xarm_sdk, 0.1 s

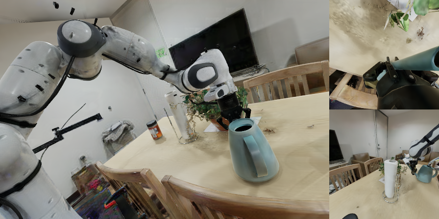R 661 -127 75, -9 -10 -99, 71 -71 1, 23. Camera 163 -541 429, 47 85 -22, 76 -52 -39
arm.set_servo_cartesian([661.4, -126.7, 75.3, 179.5, 7.8, 44.8])
arm.set_gripper_position(228)

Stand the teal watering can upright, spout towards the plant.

arm.set_servo_cartesian([659.2, -126.0, 77.5, 180.0, 7.9, 44.8])
arm.set_gripper_position(4)
